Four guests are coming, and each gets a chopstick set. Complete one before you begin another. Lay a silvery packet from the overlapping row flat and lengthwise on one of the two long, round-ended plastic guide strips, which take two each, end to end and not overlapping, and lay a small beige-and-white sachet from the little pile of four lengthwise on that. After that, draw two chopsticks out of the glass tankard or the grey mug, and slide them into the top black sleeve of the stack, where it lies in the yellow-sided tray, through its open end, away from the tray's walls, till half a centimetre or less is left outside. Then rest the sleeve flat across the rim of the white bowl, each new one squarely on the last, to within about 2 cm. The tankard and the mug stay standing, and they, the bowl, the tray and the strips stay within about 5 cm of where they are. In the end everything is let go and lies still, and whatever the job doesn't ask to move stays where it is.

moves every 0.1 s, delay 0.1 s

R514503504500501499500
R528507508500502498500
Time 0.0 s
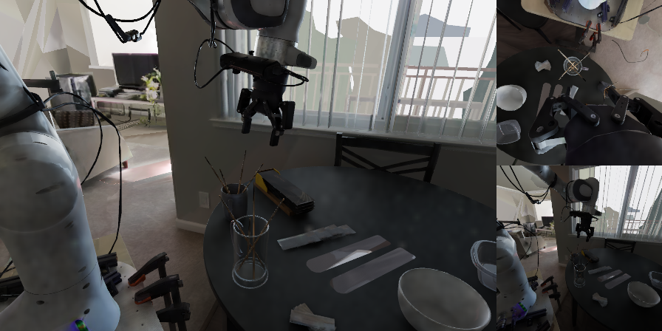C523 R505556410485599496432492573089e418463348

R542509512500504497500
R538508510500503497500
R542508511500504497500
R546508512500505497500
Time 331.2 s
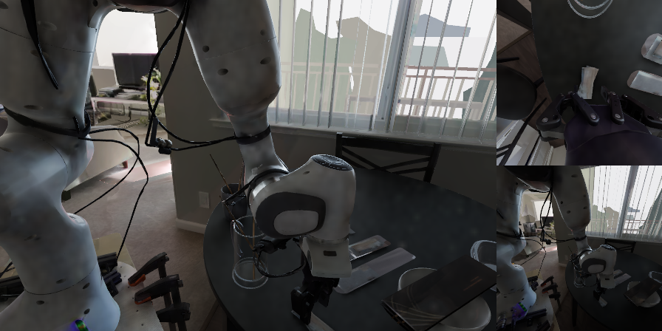C523 R535634361501600500575499566060e466478351

hold
R499505500500499501492
R499508500500499501492
R499511500500499501494
R500513500
R502510500
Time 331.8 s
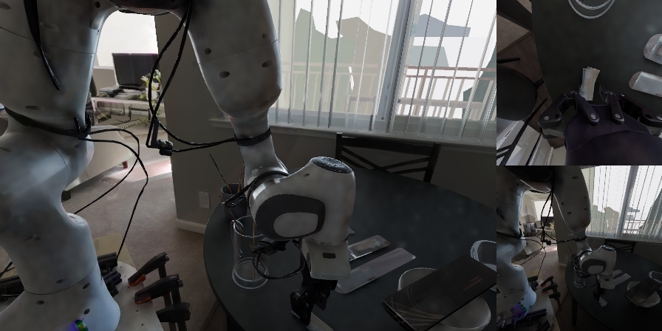C523 R534636361500600500575500566052e467479351

R503510500
R503510500
R503511499
R503509499
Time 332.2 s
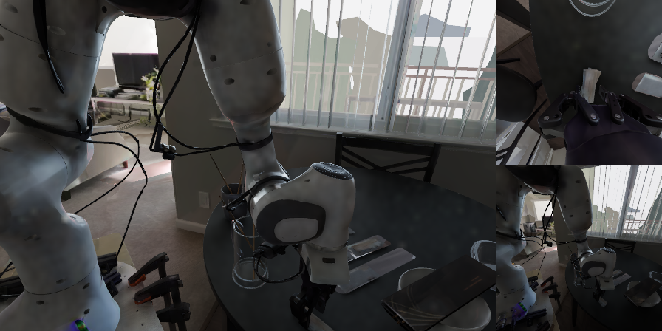C523 R534639361499600500575501566052e469481351

R503506499
R503504499
R503502500
R502501500
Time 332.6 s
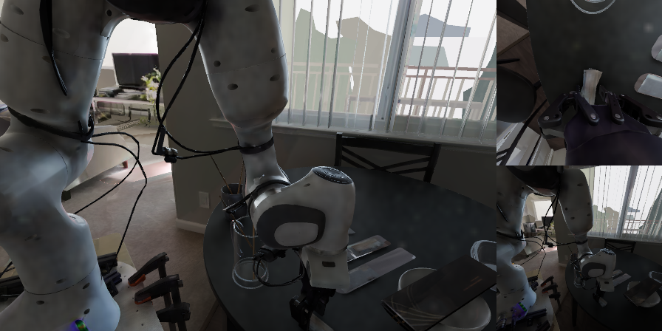C523 R534640361499600500575501566052e470482352

R502501500
R502501499
hold
hold
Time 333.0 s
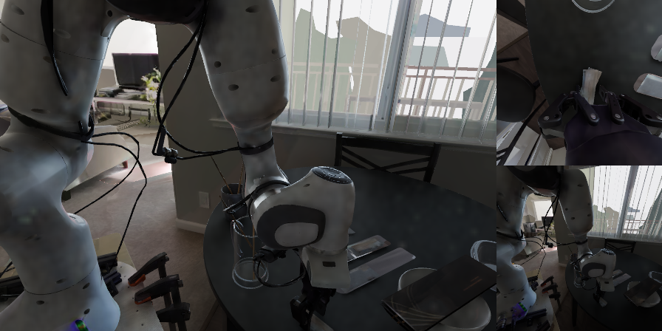C523 R535640361500600500575500566052e470482352

hold
hold
hold
R500500500500500500464
R499500501500500500464
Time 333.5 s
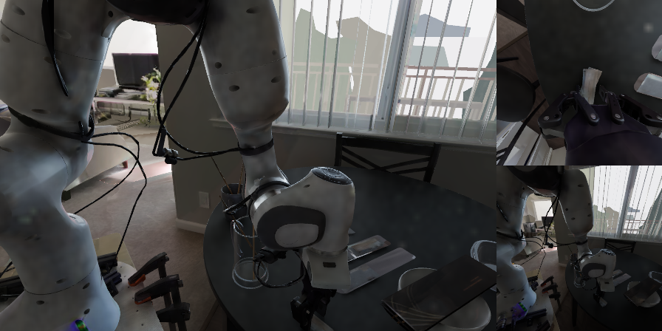C523 R535640361500600500575500567051e471482352

R499500501500500500467
R499500501500500500477
R499500501500500500486
R499500501500500500487
